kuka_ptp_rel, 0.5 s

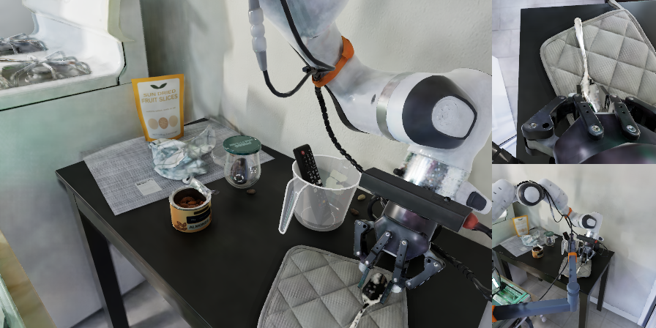R joints -19 51 -15 -82 -4 107 -26, 493 -352 38, -49 -1 -87, 4 100 -4, 34. Camera 94 -445 474, 61 59 -52, 71 -71 3

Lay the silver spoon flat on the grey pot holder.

PTP_REL {A1 -0.54, A2 -0.04, A3 0.71, A4 0.22, A5 -0.62, A6 -0.24, A7 0.44}
GRIP(0.4)
